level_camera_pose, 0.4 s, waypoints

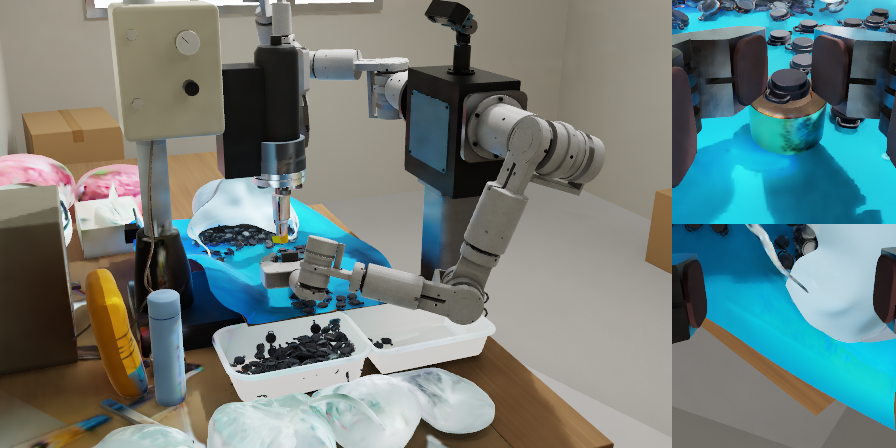R -152 540 2179, 0 100 -3, -88 1 47, 101. L -147 784 1866, -21 23 95, 98 4 21, 29. Camera 831, 0 34 94, 100 0 0
R462635795500600497412501547101 L463696717479523595598504521029

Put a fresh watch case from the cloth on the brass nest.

L463696716479523595598504521029
